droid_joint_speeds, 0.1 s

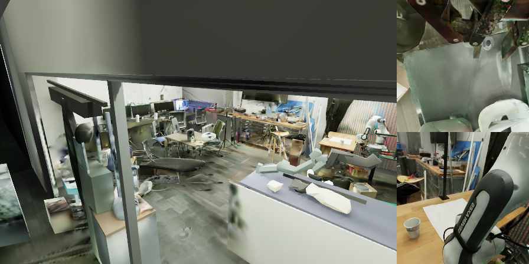R joints 51 15 -12 -157 42 144 9, 188 207 -63, -46 9 -88, -19 -98 0, 29. Camera 66 5241 1471, 65 -70 -29, -73 -68 0

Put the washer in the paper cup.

[0.00, 0.02, 0.00, 0.01, 0.00, 0.00, 0.00, 0.66]
